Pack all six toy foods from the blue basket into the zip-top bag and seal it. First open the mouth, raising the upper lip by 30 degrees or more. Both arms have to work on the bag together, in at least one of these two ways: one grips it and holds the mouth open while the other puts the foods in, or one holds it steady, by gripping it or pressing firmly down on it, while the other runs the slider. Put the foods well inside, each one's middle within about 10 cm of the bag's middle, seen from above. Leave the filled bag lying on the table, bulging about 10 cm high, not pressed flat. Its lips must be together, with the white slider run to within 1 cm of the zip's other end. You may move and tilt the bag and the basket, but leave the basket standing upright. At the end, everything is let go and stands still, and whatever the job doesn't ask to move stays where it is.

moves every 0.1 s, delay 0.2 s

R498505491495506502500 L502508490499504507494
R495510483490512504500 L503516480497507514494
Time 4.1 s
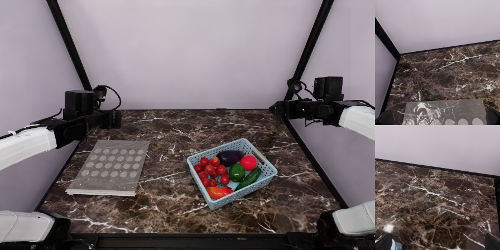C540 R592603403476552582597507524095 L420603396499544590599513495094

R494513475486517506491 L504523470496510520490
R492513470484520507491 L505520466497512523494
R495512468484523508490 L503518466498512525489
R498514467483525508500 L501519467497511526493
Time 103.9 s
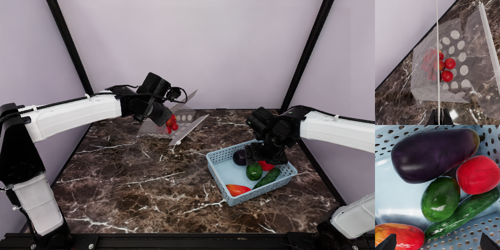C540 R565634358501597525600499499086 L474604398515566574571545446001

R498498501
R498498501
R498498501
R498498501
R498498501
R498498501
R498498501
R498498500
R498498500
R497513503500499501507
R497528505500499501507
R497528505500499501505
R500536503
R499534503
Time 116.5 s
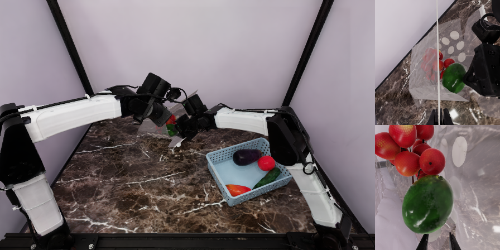C540 R481636407439566543553575460021 L474605398515566574571545446001

R491501501
R492501501 L502500499
R491502502 L502500499
R491503503 L503500499
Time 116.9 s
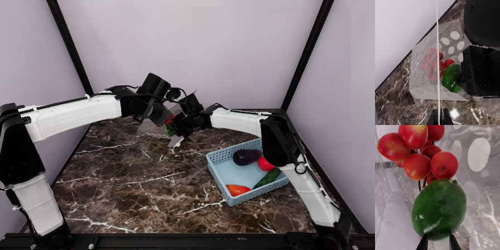C540 R478636409438566544552575460021 L473605398513566574571546447001

R492504502 L503500499
R492504502 L504499498
R493503501 L503499499
R495501499 L503499499
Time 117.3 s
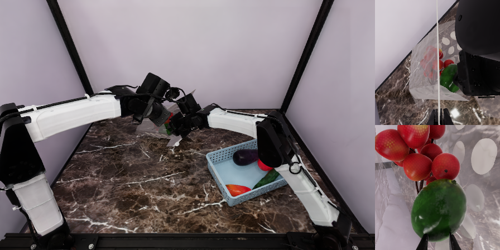C540 R476638410438565544552576461021 L473605398513566574571546447001

R498500498 L503499499
R499499497 L503499499
R500499497 L503499499
R499499497 L502499499
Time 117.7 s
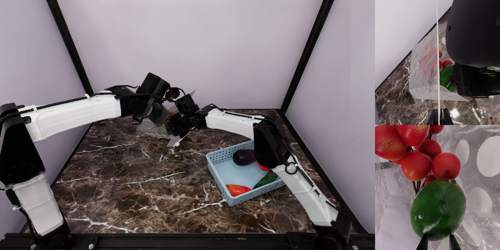C540 R475638411439566544553575460021 L473605398513566574571545446001

R499499498
hold
hold
hold
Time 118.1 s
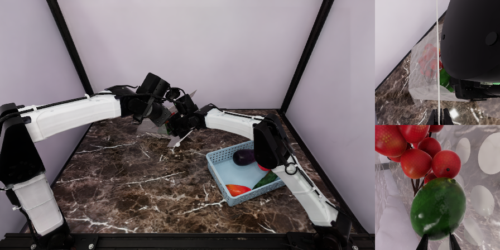C540 R475638410440567544553574460021 L474605398514566573571545446001

hold
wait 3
R509488493
R519478486
R530466478
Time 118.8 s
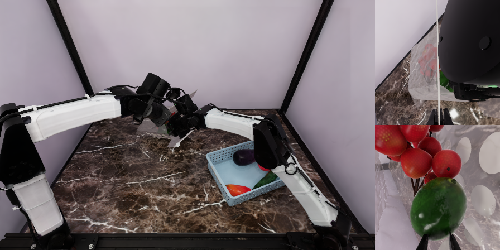C540 R475638410440567544554574460021 L474605398514566573571545446001

R537452474
R538431475503500504500 L498499501
R528437484504500505500 L498499502
R533438482503500504500 L498499502
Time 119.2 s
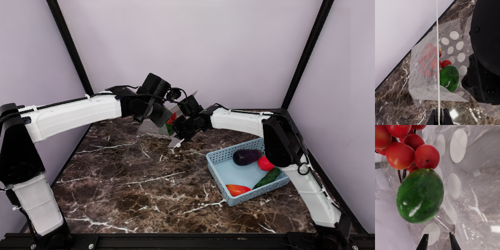C540 R483634402443570542556571458021 L474605397515566573571545445001

R538458481503497500500 L498499502
R548476477501495494500 L498499502
R547481481502494493500 L498499502
R548485485506491491500 L498499501
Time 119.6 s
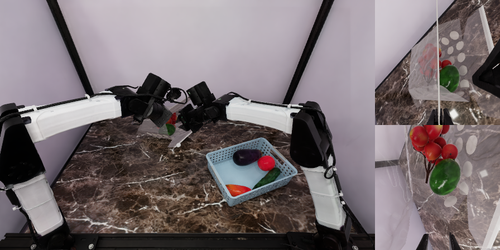C540 R491619397441567545554574460021 L474605397515566573571545445001

R549493484508489489500
R550500483508487487500
R551501483509486486500
R551500484509485486500
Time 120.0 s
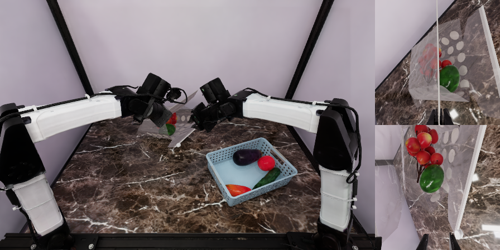C540 R504617393445571544563570467021 L474605397515566573571545445001

R549500484509485486500
R550501483509484486500
R550503483510484485500
R549506482509484485500
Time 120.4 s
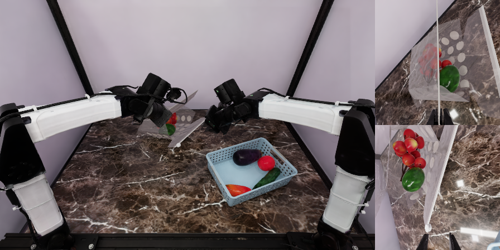C540 R519617390450575545576562481021 L474605397515566573571545445001

R549507482509483485500
R549508482509482484500
R542508484507483487500
R535507485506480487506
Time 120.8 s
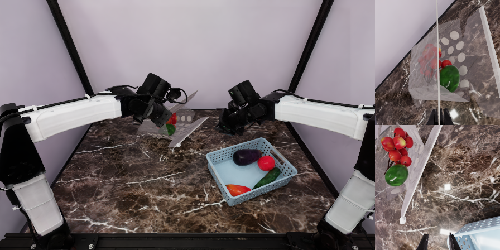C540 R531619387455577545584553493021 L474605397515566573571545445001

R528507485504476487506
R527509484503473485510
R528511482502471484506
R527509482502470485510
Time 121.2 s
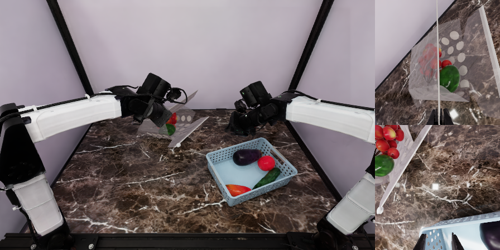C540 R540621386458581542590542509028 L474605397515566573571545445001

R526506482502469485506
R525505483502469486510
R525503485503469486506
R524503486503469487510
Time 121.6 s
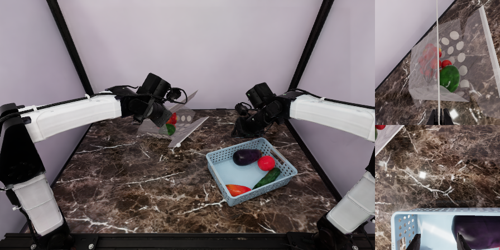C540 R548624383463587533591527532038 L474605397515566573571545445001

R524504486502469486506
R524505486501469486510
R524506486501469486506
R526509487501469486510
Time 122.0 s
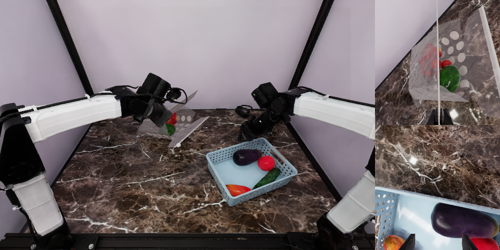C540 R555625381468591527583513555049 L474605397515566573571545445001

R527511487501470485506
R528511487501470484510
R529511488501471484506
R530511488501471484510
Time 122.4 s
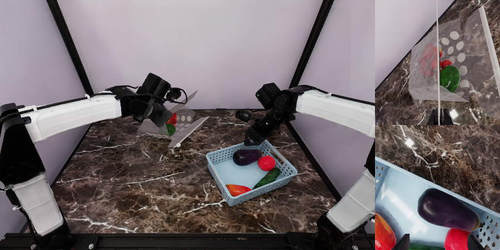C540 R562627378475594521564500577062 L474605397515566573571545445001

R531512488500471483506
R531513486500471483510
R530514485499471483506
R530515484499473484510
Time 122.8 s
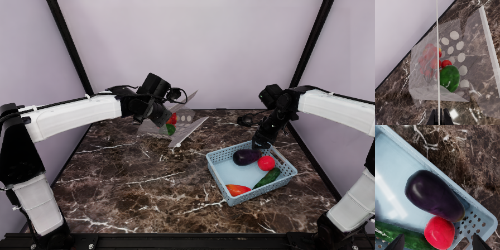C540 R568629378483596520546490588071 L474605397515566573571545445001

R529515482498476485506
R526514482497479487500
R520509484497485490500
R517506485498487492506
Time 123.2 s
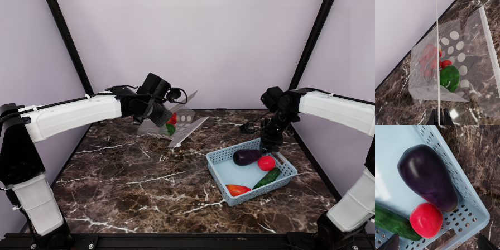C540 R574632377492598518522484596080 L474605397515566573571545445001

R517506484498489493506
R518507483497488493500
R518506484498489493500
R518505486498488493500
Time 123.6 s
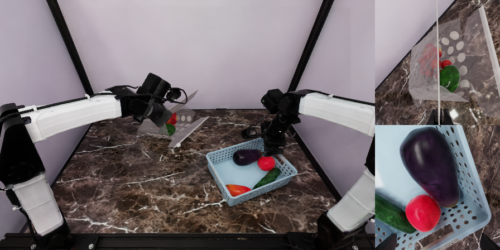C540 R577633376496598518511482598086 L474605397515566573571545445001

R515505486498491495500
R512504487498494496500
R509503487498496498500
R508502488498498499500
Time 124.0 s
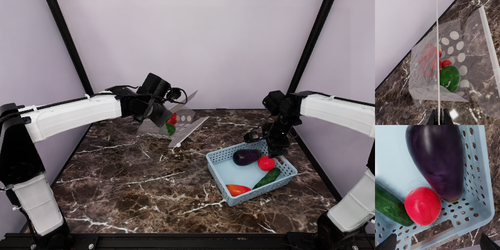C540 R579634375499598518503482598086 L474605397515566573571545445001

R507502488
R507502488
R506502490
R503501493
